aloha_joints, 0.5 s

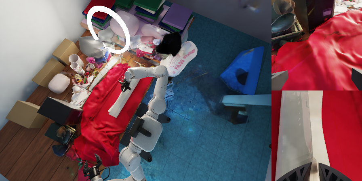R joints 11 -14 -37 -97 43 2 53, 371 -248 106, 6 61 -79, 99 -10 0, 9. L joints 130 -63 -166 -129 -15 50 -81, 259 411 272, 75 -30 -59, -37 -93 0, 90. Camera 88 -23 1310, 13 -24 -96, -87 -50 1
[2.273, -1.107, -2.893, -2.255, -0.261, 0.872, -1.415, 1.00, 0.186, -0.240, -0.653, -1.694, 0.759, 0.036, 0.922, 0.10]

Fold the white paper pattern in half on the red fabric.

[2.273, -1.107, -2.893, -2.255, -0.261, 0.872, -1.415, 1.00, 0.109, -0.355, -0.660, -1.565, 0.806, -0.034, 0.882, 0.00]
